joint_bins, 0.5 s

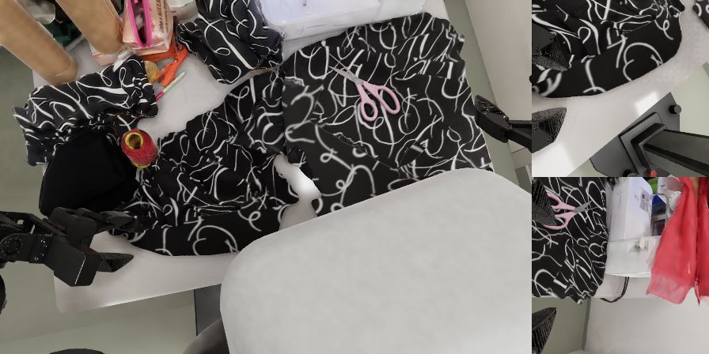R joints 19 -8 -29 -153 17 71 60, 376 -344 188, 78 21 -59, 26 -96 1, 92. L joints 46 48 25 -119 -15 -25 -79, 179 298 44, -9 -47 -88, -89 44 -14, 45. Camera 145 56 824, 17 -1 -98, -8 -100 0

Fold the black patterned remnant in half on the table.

128 128 128 128 128 128 128 255 126 128 124 132 125 126 131 121
